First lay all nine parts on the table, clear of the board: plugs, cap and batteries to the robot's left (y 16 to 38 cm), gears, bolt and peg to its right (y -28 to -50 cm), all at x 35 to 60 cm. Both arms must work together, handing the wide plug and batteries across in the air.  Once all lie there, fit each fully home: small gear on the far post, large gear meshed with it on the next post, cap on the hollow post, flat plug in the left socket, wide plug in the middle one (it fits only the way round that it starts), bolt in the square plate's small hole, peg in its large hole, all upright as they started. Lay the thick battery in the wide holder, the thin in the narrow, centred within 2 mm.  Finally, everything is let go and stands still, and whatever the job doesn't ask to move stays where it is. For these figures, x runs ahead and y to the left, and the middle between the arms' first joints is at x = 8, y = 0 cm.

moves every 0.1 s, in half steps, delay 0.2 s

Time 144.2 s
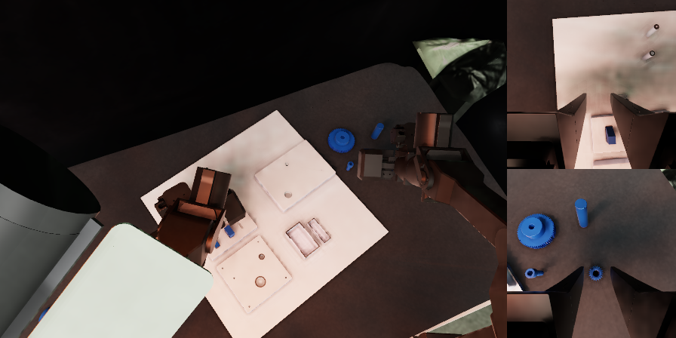C566 R573685339502584554600499498032 L464685304479591536585499552029

L384504486508520503500
L389502479509520505500
L400500477510518508500
L413496475509516510500
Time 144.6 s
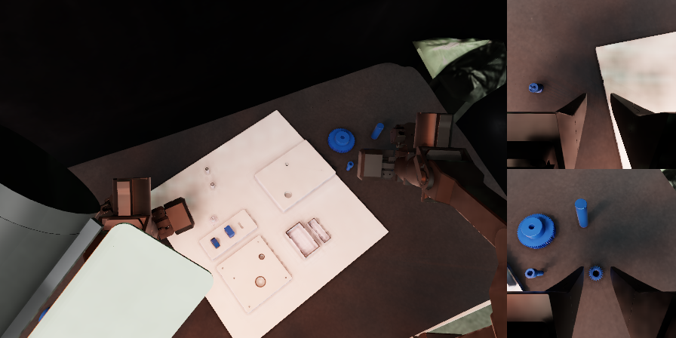C566 R573685339502584554600499498032 L440686303484589542591497540029

L428498474505512508500
L448496479506510506500
L471500487503506503500
L489500494
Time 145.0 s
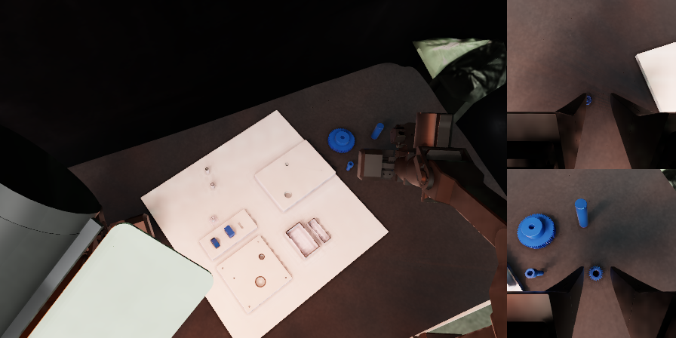C566 R573685339502584554600499498032 L424686298484586549595500531029

hold
hold
hold
hold
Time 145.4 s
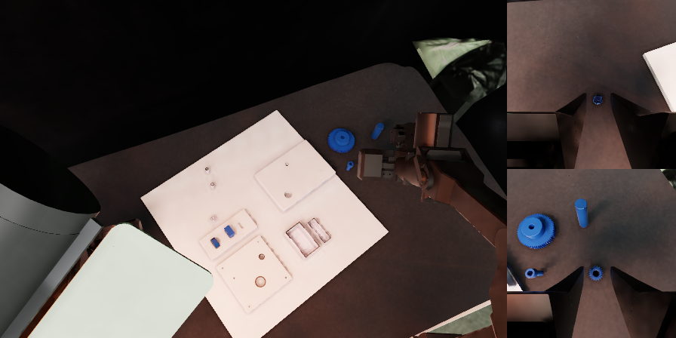C566 R573685339502584554600499498032 L421685297484585550596501529029

hold
L502510501
L499518502
L500518500
L498516499
L497516501
L500520500
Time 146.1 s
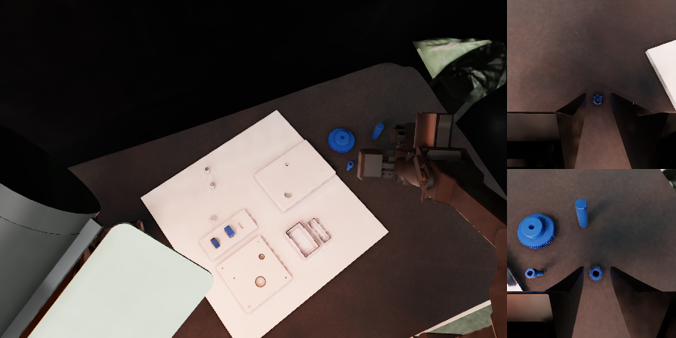C566 R573685339502584554600499498032 L421688297484585550596501529029

L500514500
L498512499
L500510500
L500510500
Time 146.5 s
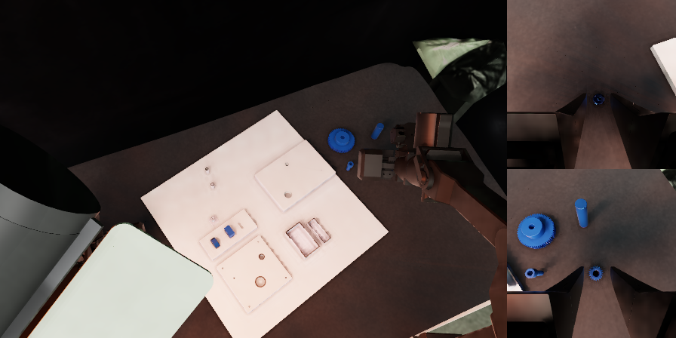C566 R573685339502584554600499498032 L421691297484585550596501529029

hold
L500500500500500500478
L500500500500500500478
L500500500500500500490
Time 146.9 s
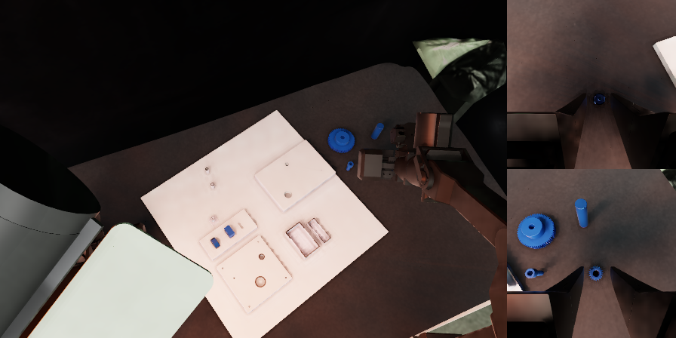C566 R573685339502584554600499498032 L421692297484585550596501529023

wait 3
L500498500500500500504
L500494500
L500482500
L500472500
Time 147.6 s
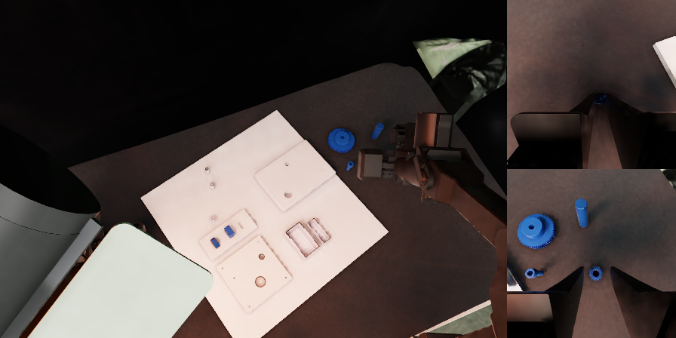C566 R573685339502584554600499498032 L421692297484585550596501529010

L500468500
L500474500
L500488500
hold
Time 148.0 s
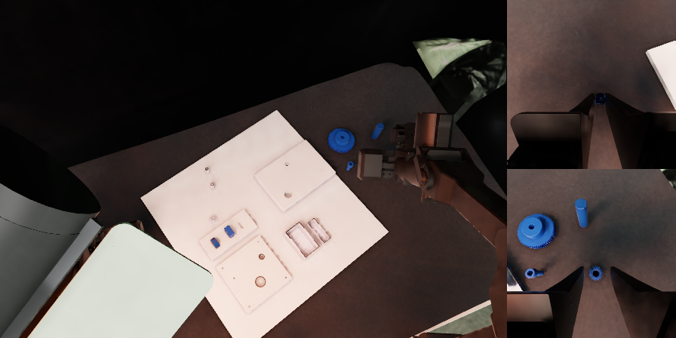C566 R573685339502584554600499498032 L421687297484585550596501529010

hold
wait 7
L521498512500506500500
L580496537500522500500
L653492559500540500500
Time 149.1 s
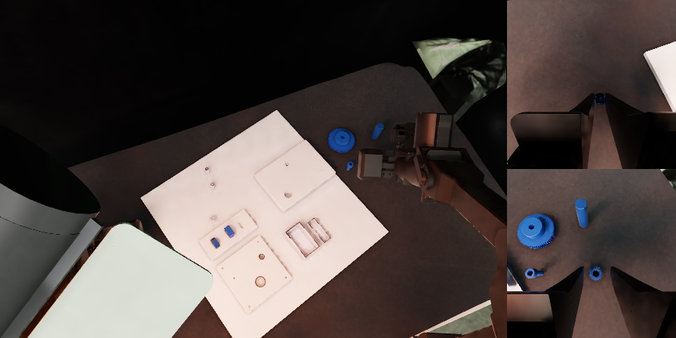C566 R573685339502584554600499498032 L422686297485585550596501528010

L705492561500554500500
L724494545500556500500
L701496521500548500500
L637496504500532500500
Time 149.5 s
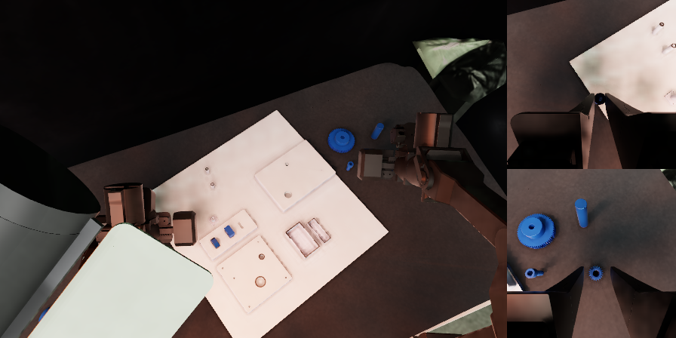C566 R573685339502584554600499498032 L453685307500585553600500500010

L555498501500514500500
L508500501
hold
hold
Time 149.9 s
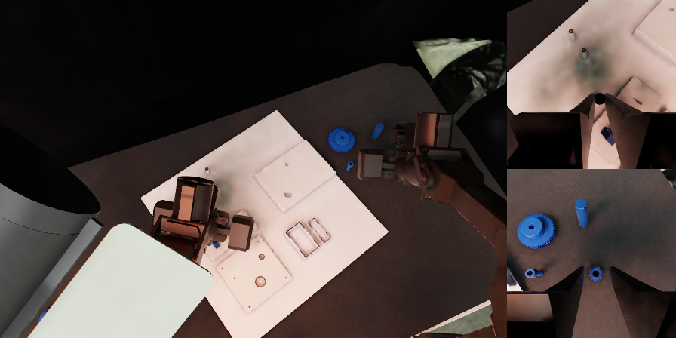C566 R573685339502584554600499498032 L476684308510585552598500480010

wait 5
L499504497
L499508497
L499512497
L503506499
L498506499
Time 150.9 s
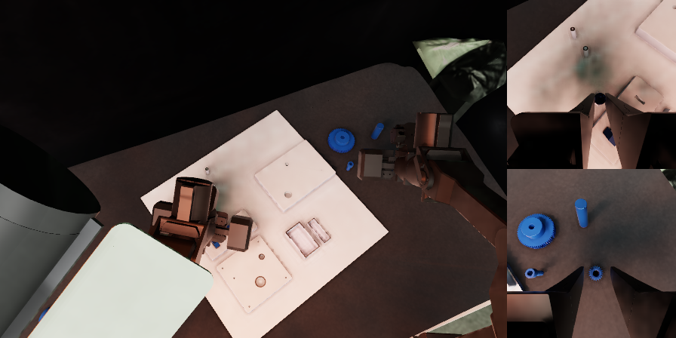C566 R573685339502584554600499498032 L476685308510585552598500481010

L497504501
L500504500
L503502499
L501504498
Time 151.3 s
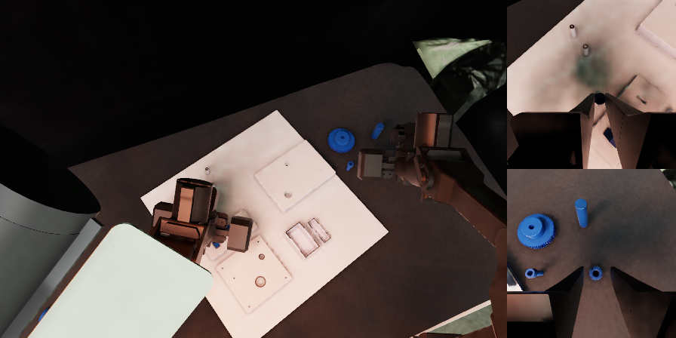C566 R573685339502584554600499498032 L475686308510585552598500481010

hold
hold
L503502499
L501504498
